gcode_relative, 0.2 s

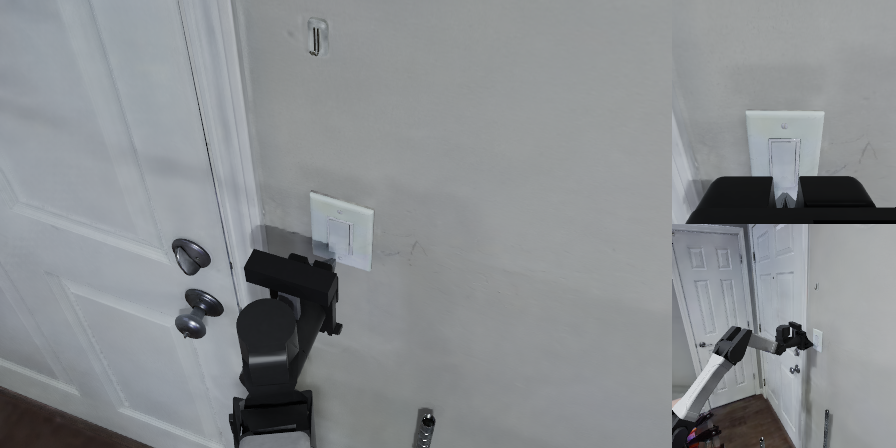R 689 119 163, 99 -17 -1, -17 -99 1, 0. Camera 168 10 947, 60 12 -79, 18 -98 -1

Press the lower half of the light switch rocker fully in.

G91 G1 X5.0 Y-0.9 Z0.3
